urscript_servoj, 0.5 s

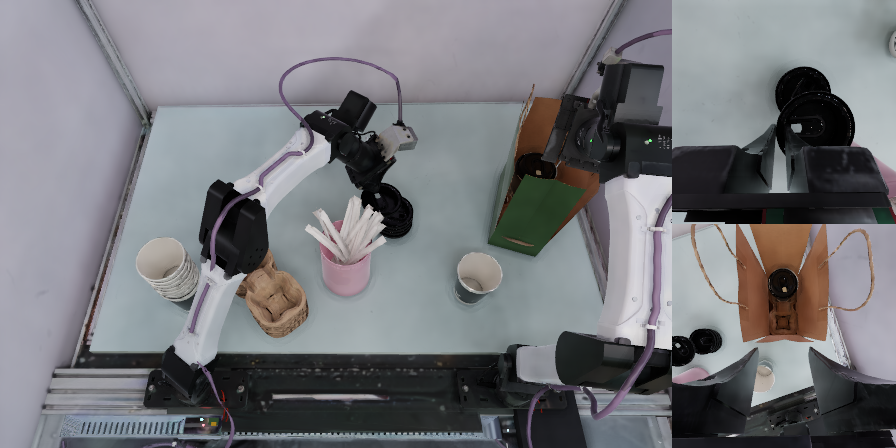R joints -7 78 102 -68 8 7, 311 -366 355, 69 -24 -68, -32 -95 0, 60. L joints -35 135 126 -52 24 30, 416 -55 125, 13 -60 -79, -95 -30 7, 11. Camera -171 7 957, 50 3 -86, 1 -100 -3
servoj([-0.1303, 1.3575, 1.7741, -1.1791, 0.1411, 0.1309]) # right
rq_move(74) # right
servoj([-0.6099, 2.3560, 2.1977, -0.9015, 0.4196, 0.5181]) # left
rq_move(222) # left

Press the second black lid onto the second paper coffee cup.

servoj([-0.5706, 2.2499, 1.9976, -0.4635, 0.5993, 0.0525]) # left
rq_move(231) # left
